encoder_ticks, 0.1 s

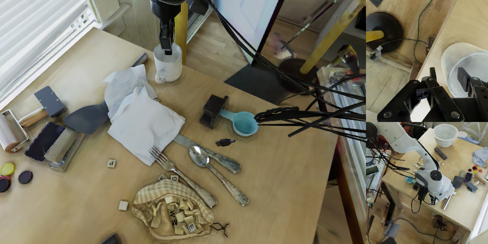R joints -15 37 -11 -102 9 138 -30, 593 -277 86, 0 1 -100, 0 100 1, 41. Camera 518 204 535, 3 -45 -89, -100 -7 0
1879,2472,1919,886,2156,3622,1707,41

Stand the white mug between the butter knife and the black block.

1879,2468,1920,875,2156,3631,1706,42
